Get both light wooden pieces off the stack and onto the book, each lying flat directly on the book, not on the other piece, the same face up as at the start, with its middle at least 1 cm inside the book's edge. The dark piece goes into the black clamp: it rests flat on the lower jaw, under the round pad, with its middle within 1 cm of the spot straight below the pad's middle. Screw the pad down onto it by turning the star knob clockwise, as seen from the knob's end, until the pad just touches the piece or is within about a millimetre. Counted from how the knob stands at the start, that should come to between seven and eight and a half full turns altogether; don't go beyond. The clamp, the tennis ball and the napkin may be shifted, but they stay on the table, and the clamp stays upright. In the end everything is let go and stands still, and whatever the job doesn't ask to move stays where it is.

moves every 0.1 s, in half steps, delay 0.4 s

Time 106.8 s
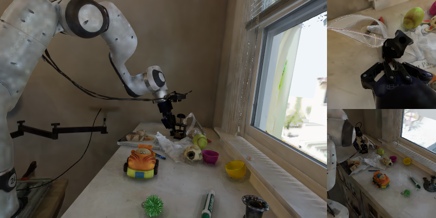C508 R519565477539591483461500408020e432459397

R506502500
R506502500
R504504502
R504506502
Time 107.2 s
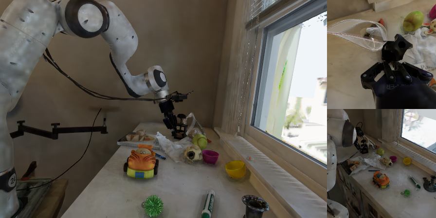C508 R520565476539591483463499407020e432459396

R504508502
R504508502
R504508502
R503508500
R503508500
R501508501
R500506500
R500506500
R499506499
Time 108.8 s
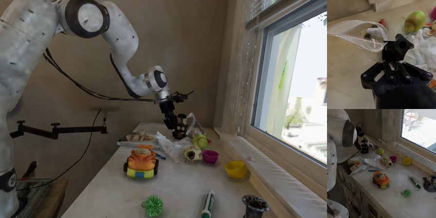C508 R521566476540591485464500407020e432459396

R499504499500500500517
R499504499500500500517
R499504499500500500517
R500500500500500500508
R499498499
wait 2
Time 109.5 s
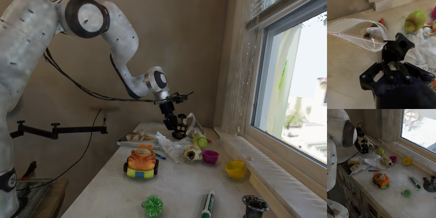C508 R521567476539591485464500407033e432459396

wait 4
R489488503
R480478508
R471466511499502501500
R464452512
R463430510503512509507
R466412508507518516507
R474396505509524521511
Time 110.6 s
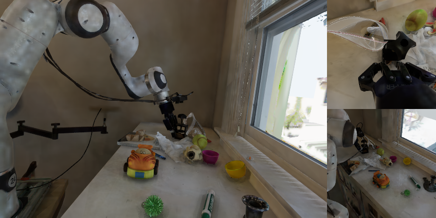C508 R521567476540591485464500407037e432459396

R484386507512524524506
R490386507513526526511
R491390508515526527507
R494398508518528530511
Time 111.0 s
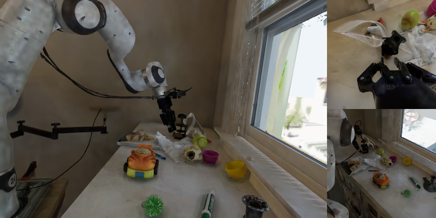C508 R516560477536592484459500409045e429457396

R500402508520532530506
R516424502522538529506
R528446498522542526500
R538472497519544523500
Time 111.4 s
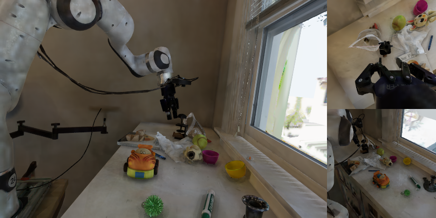C508 R515544477524596486446501416059e427455394

R542492498518542519500
R540500504517538517500
R530506508514534514500
R518506510511528512500
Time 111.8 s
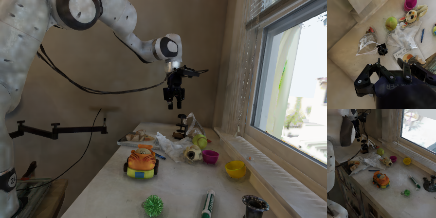C508 R518533474511599491432501427065e429456392

R511506512508524509500
R507504513507522507500
R507504513507520507500
R508504512507520507500
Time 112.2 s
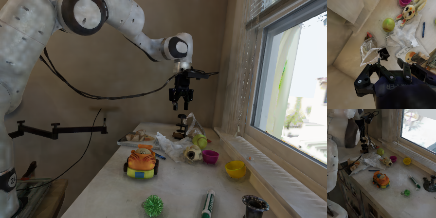C508 R524535472505600496420501440065e434459392

R510504510506518506500
R507500513507514504500
R502496514507508504500
R501492516506506503500
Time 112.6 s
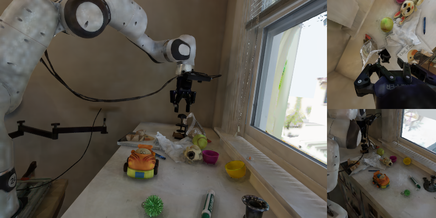C508 R525537472502600497415501447065e436460392

R501490516506506503500
R501490516506504503500
R501490516506504503500
R502492514506504503500
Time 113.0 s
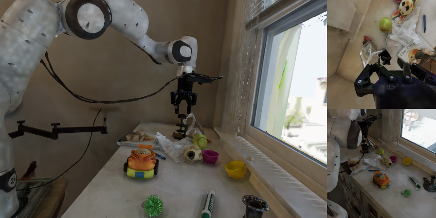C508 R526538471501600497413500451065e437461392

R501496510
R500498506
hold
R496500501
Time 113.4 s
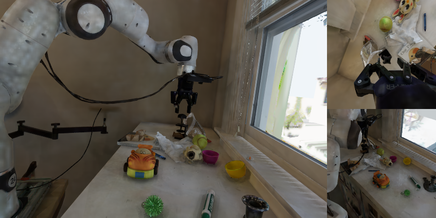C508 R526538472501600498412500452065e437461392

R494500500
R496500498
hold
hold
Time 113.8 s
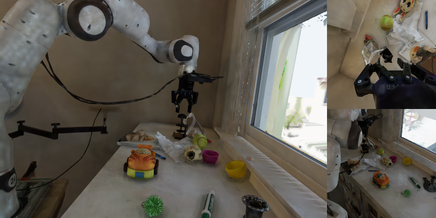C508 R527537473500600500411501453065e437462393

hold
hold
R499510499
R497518500500502500500
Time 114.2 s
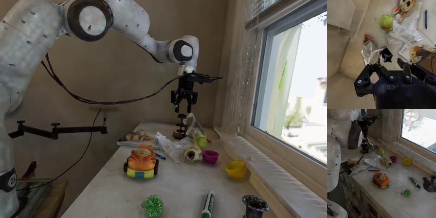C508 R526537473500600500412500453065e438462393

R496522501
R497526503499504499500
R497526503
R497526503
R499522501
R501520501502502496500
R503520500
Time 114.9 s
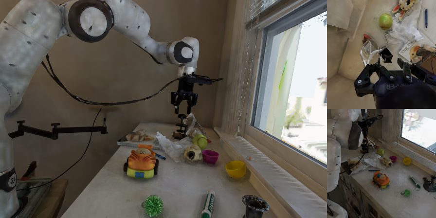C508 R526539473499600500411499455065e438462393

R503518500
R503516500
R503512497500502494495
R503510497500502494495
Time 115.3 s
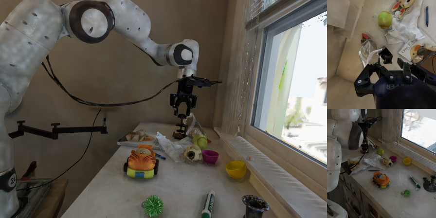C508 R525541474498600499410498455065e438463393

R503508497500500494469
R503508497500500494472
R503506494499500496476
R502502493499500496486
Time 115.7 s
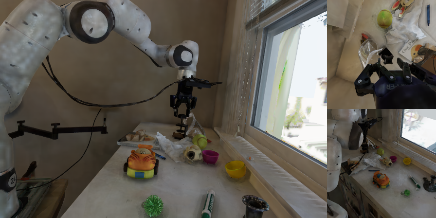C508 R525542474498600500410498456062e439463393

R502498490
R502498490
R503498492
R503498494
